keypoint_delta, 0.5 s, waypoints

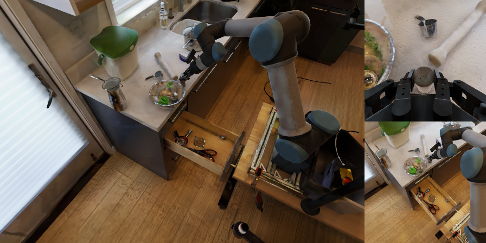R 4 779 881, -60 77 22, 35 0 94, 31. Camera 853, 0 81 58, 100 0 0

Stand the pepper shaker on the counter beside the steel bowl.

R500500500491501478508501523
